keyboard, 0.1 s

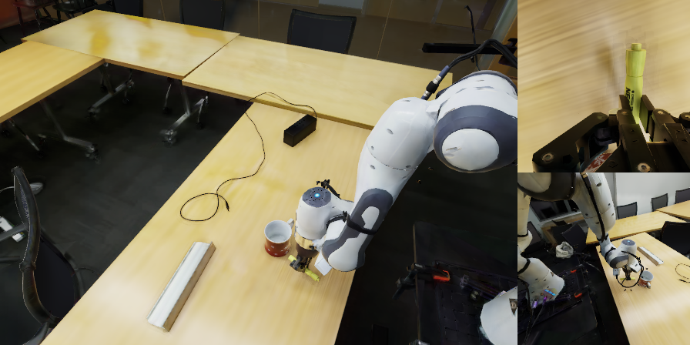R 129 937 518, -1 100 0, -70 -1 -72, 15. Camera 976, -1 70 71, 100 2 0

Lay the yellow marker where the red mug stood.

> d10 w7 x14
